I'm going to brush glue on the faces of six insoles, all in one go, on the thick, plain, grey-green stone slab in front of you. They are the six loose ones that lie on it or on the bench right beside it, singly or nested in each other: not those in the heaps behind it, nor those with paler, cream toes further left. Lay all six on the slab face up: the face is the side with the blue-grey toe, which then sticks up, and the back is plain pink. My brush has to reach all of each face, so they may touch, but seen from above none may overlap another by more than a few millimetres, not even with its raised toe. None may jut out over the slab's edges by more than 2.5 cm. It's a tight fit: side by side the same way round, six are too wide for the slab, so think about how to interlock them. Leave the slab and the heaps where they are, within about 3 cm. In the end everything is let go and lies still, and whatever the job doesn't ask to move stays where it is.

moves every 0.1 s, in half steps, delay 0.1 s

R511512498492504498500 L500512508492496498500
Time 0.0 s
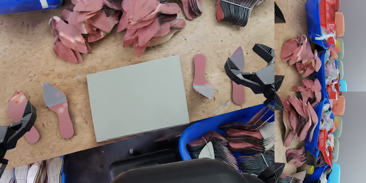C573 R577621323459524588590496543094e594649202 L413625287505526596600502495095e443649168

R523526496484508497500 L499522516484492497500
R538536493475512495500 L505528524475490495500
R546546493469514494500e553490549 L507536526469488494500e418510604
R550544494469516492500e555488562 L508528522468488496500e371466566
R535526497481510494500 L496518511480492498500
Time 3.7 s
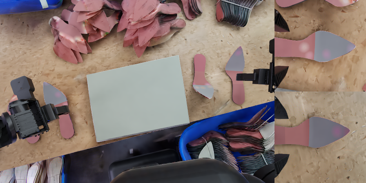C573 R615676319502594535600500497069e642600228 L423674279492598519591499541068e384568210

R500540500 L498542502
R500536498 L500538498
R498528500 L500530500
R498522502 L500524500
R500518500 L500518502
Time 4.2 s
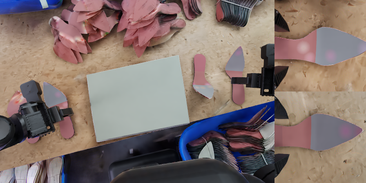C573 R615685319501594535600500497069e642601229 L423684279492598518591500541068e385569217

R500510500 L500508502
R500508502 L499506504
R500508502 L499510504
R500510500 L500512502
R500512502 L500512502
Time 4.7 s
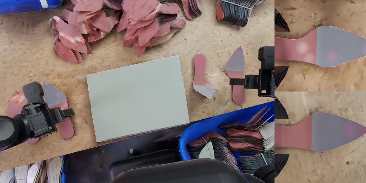C573 R615688319501594534600500497069e642602230 L423687279492598518591500541068e386570219

R500512502 L499510504
R500506502 L499506504
hold
hold
L501498504
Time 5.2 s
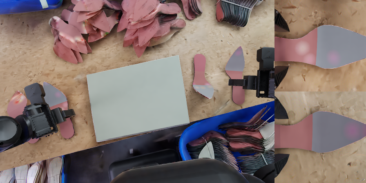C573 R615690319501594534600500497069e642602230 L423689279492598517591500541068e386571220

L499498504
hold
hold
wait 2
R500500500500500500460 L500500500500500500460
R500500500500500500460 L500500500500500500460
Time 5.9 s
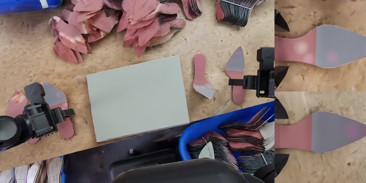C573 R615690319501594534600500497065e642602230 L423688279492598518591500541065e386571220

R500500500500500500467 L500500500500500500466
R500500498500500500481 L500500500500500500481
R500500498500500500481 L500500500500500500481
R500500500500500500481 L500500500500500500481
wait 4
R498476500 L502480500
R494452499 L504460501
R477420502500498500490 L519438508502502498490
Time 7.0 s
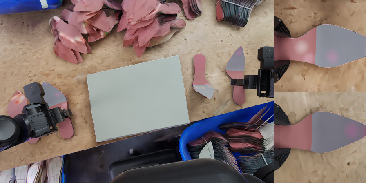C573 R615687319501594534600500497048e642601230 L423686279492598517591500541048e386570219

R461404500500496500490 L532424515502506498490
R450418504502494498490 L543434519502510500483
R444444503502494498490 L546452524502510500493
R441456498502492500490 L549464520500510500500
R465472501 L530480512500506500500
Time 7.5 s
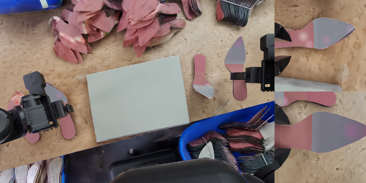C573 R604669318500594534600500500048e643598232 L432672283494598518593499536028e387564219

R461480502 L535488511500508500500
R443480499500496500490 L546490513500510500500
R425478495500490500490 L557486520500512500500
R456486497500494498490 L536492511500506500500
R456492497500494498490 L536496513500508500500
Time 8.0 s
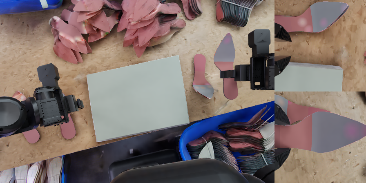C573 R591664318498594535600500504048e643593238 L442668287495598519596500529028e392560228

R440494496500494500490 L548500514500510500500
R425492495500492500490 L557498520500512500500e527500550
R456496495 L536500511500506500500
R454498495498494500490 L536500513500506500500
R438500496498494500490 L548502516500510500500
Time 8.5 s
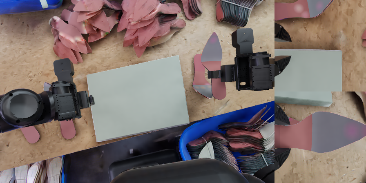C573 R577662318497594535600500509048e641584248 L452668290496598519598500522028e397559238

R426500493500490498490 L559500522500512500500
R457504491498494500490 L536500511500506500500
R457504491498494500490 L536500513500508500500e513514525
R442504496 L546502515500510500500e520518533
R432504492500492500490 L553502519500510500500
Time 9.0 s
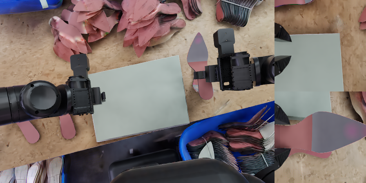C573 R563662318496594534599500513048e636574260 L462668294497598520599500514028e403559246

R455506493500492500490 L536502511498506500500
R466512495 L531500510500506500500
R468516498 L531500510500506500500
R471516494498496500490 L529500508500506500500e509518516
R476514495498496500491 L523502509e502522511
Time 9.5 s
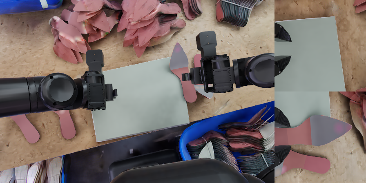C573 R553664317494594535599500517034e628568270 L471668297498598520600501508028e408560252

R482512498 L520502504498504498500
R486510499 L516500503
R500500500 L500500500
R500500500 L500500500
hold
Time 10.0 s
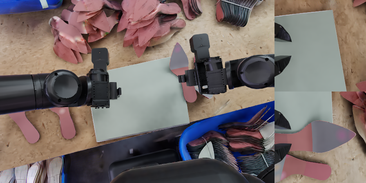C573 R550666317494594534598500518029e625567274 L474668299499598519600500505028e409563254

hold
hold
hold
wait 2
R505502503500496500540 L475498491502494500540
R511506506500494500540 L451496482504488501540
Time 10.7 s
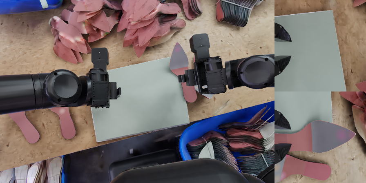C573 R549666316494594534598500519033e625567274 L474667298499598520600500506032e408563253

R514506511500494500531 L432496474504486501532
R516508511500492500513 L430496472502486500514
R516506511502492500500 L430496472502484502500
R513504507500494500500 L453498480502490502500e464516454
R505502503 L453498480504490501500e464518448
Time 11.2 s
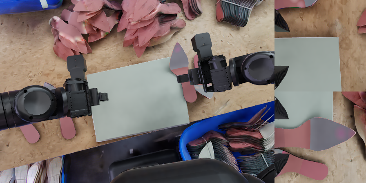C573 R552668318491594533597500526068e626568272 L457666293495597522598501518068e396564239

R503500505 L442496476504486499500
L431496470502484500500
L455498481502490500500
L455498481502490500500
L442496476504488501500
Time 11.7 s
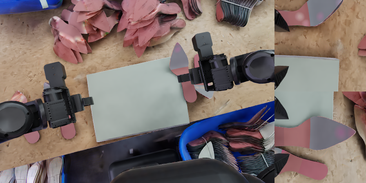C573 R553668319491594533597500526068e626568272 L445666288492597524596501527068e389568226

L434496472504484501500
L455496481502490500500
L464496485502492498500
L462496486502492500500
L466500485502492500500
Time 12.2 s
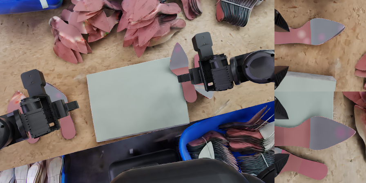C573 R553668319491594533596500526068e626568272 L432665283489596526593500536068e384574210

L473498491502494500500
L480500490500494498500
L481498494
L485500495502496500500
L487500495
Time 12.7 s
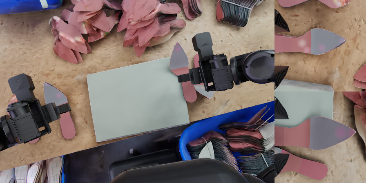C573 R553668319491594533597500526068e627568272 L426664281488596526591500541068e383579202

L489500494
L489498496500498500500
L488498498500496500500
L493500496
L496500497
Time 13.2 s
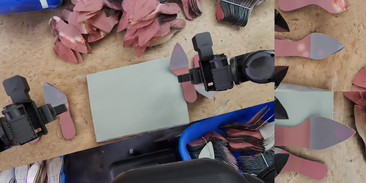C573 R553668319491594533597500526068e627568272 L423664280488596526591500543068e382581198

hold
hold
hold
R500510500 L502522498493498496500
R500520500500502498500 L507542495485496493500
R498538498 L505562495487496495500
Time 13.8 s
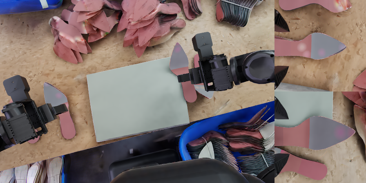C573 R553669319491594533597500526068e626568272 L424666280490597523590499544068e383581200

R498548498 L503570495492498498500
R501542496 L502558490492500498500
R501526494 L500548492
R500516498 L498542498
R498512498 L499538496
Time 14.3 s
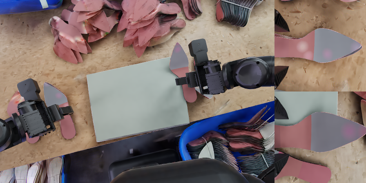C573 R553677319492594533597499525068e624570276 L424680279491598518590500545068e383577210

R500510498 L501532496
R498508498 L501526496
R498508500 L501520496
R498504500 L498512498
L500510500
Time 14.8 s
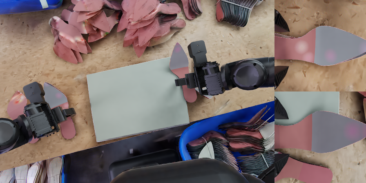C573 R553679319492594533597499525068e623571277 L424686279491598518589500545068e384578214

L500512498
L500514498
L500514498
L500514498
L500510498
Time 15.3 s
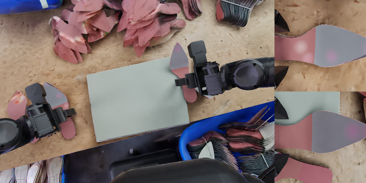C573 R553679319492594533597499525068e623571277 L424688279491598518589500545068e384578215

L500504498
hold
hold
R500500500500500500460 L500502500500500500460
R500500500500500500460 L500502500500500500460
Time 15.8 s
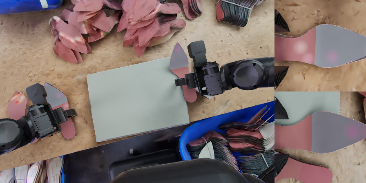C573 R553679319492594533597499525064e623571277 L424689279491598517589500545065e384578216

R500500500500500500468 L500502500500500500466
R500500500500500500480 L502498498502500498479
R500500500500500500480 L503498496500500500479
R500500500500500500480 L503500496500500500480
hold
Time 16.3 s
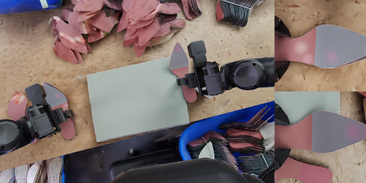C573 R553679319492594533597499525049e623571277 L424688279491598518589500545048e384578215

hold
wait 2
R498490500 L500494498
R496480497 L500488500
R487482495500504502490 L500486502
R483490494500506502490 L500488502
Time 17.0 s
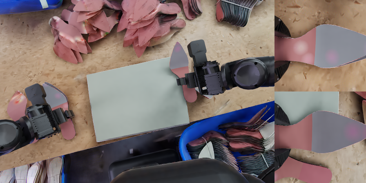C573 R552677319492594533597499525049e623570277 L424687278491598518590501544048e384578214

R483494493500504500490 L500490502
R485496493500504500490 L500492502
R487498495 L500494502
R489500494500502500490 L500494502
R489500494498504500490 L500492502
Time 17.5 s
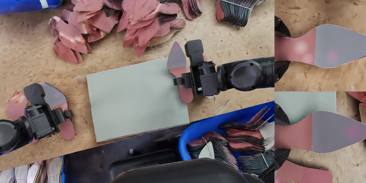C573 R548676318493594534598500521049e621570278 L424686278491598518590500544048e384578213

R487500491 L499492504
R491500496 L499494504
R496500497 L499496504
L500496502
L500496502
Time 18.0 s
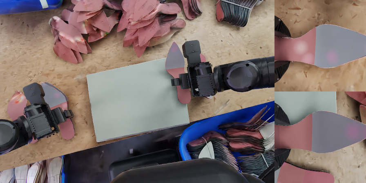C573 R546676317493594533598500520049e620571280 L424685278491598518590500544048e384578213

L499498504
L500498502
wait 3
R500504500 L522490504500506498490
R500506502502502500490 L544478507498512498490
R500510502 L561470510500518500490
R500510500 L565468511500520500490
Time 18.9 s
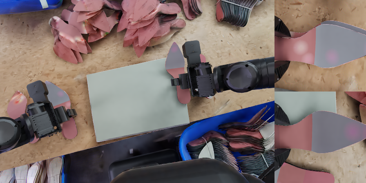C573 R546676317494594534598500519049e619571280 L430682279493598518592500540048e385576216

R500510498 L567470509500520500490
R500508500 L567470511500520500490
R500508500 L567470509498520500490
R502506502 L562472508500520500490
R502504502 L540482506500514500490
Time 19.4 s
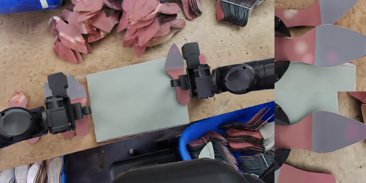C573 R546678317494594534598500519049e619572281 L448674282496598519598500522048e389570228

L532486502500510500490
L532486504500508500490
L534486505500510500490
L525488505500508500490
L520492502500506500490
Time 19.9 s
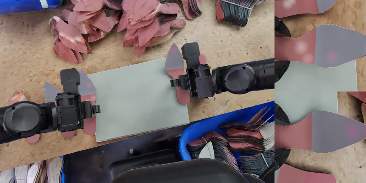C573 R546678317494594534598500519049e619572281 L455670283498598519599500515048e392567234

L516494501
L514494501498504500490
L514496503
L511496504500504500490
L512496502
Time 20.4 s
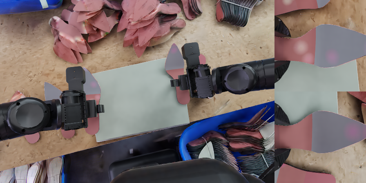C573 R546678317494594534598500519049e619572281 L458669283498598518599500511048e394565237

L510496502500504500490
L508498502
hold
hold
hold
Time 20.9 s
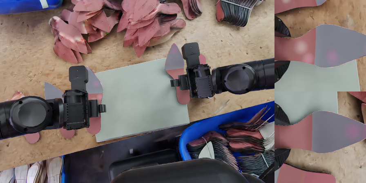C573 R546678317494594534598500519049e619572281 L460668284499598518600500509048e395565238

hold
R500500500500500500516 L500512500
R500500500500500500516 L502524500504500501490
R504478503500500500513 L501542496
R507454504500502500506 L502552490
R525444515500508500500 L500540492
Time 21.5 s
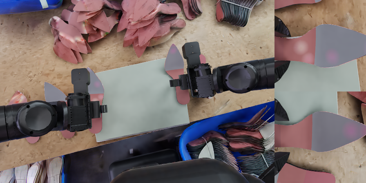C573 R547676317494594533598499519062e620571279 L461673284498598520600500509048e396567240

R540446524498510502500 L499524496
R543454529498512502500 L498514500
R552468535500516500500 L498508500
R558482534498516500500 L498504500
R557488530498516500500
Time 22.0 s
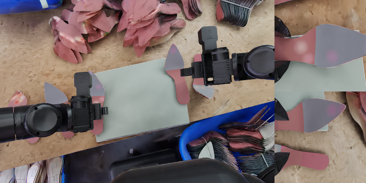C573 R557666323497595532600500509063e627569271 L460678284498598520600500509048e396570242

R534490521498510500500
R527494516498508500500
R529496516498508500500
R532496515498508502500
R526496511500508502500
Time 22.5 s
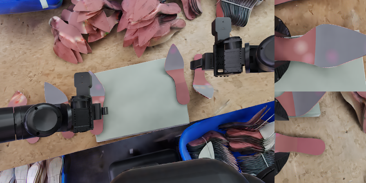C573 R567664328500595531600500501063e631570267 L460678284498598520600500509048e396570242

R518496510500506500500
R515498507
R513498507498504500500
R511498506
R511498506
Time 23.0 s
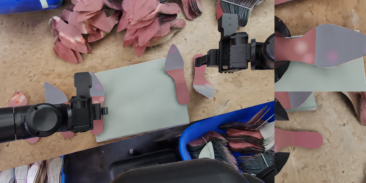C573 R571664330501595530600499497063e632571266 L460678284498598520600500509048e396570242

R511498504500504502500
R509498504
R506498501
hold
hold
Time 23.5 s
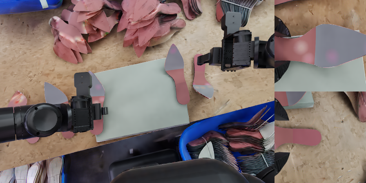C573 R573664331501595530600500495063e632571265 L460678284498598520600500509048e396570242

hold
R498520500498502500505 L500500500500500500516
R498540502498504498505 L500500500500500500516
R500562500 L498480500500500500513
R500572498 L496460499500498500506
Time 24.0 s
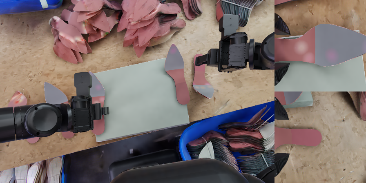C573 R572668332502595530600500494067e631571267 L460678284498598519600500509059e396570241

R501554496 L498462502
R501550494 L477460502504496499500
R500556500 L456454497506490501500
R503556496 L453458499506488501500
R503540496 L450476496506488501500
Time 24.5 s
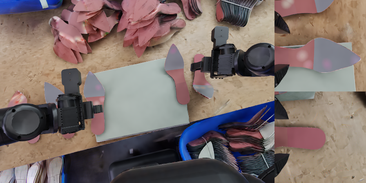C573 R572683332502595530600500493068e627574273 L454668283497598522599500514062e391567232

R500526498 L433490497508484502500
R500520498 L436498495506484501500
R500512500 L436498493506484501500
R500504500 L434498495508484502500
L438498494506484501500
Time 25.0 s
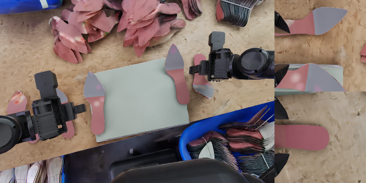C573 R573688331503596529600499493068e625575275 L438666283492596527596500527062e385571216

L464498497504490501500
L471498500504492501500
L470498498504494501500
L468500498502492500500
L474498499502494500500
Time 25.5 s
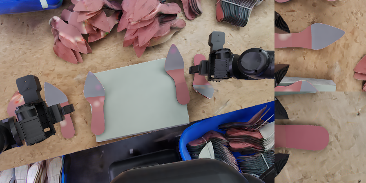C573 R573688331503596529600499493068e625575275 L428666282489595530593500536062e383578203

L480498500502496500500
L484498499502496500500
L486498499
L486500499502496500500
L486500499
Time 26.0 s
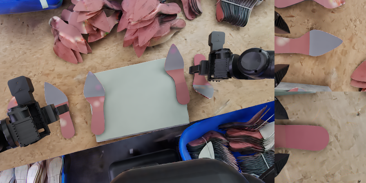C573 R573688332503596529600499493068e625575275 L424666282487594531592500539062e382581199

L488500498502496500500
L490498500
L496498499
hold
hold
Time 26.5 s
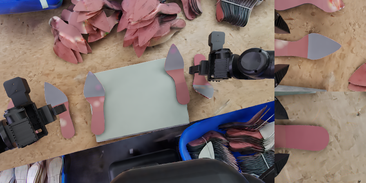C573 R573688332503596529600499493068e625575275 L422666282487594531592500540062e383583197

hold
R500502500 L500520500500500500506
L502540500500498500506
L503562495498498500505
L504570493
L502558492
L500548492
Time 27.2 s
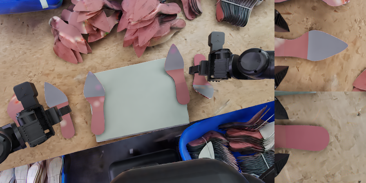C573 R573688331503596529600499494068e625576275 L422677282486594532591499541068e383581203

L499540496
L501538494
L501532496
L501526496
L498520498
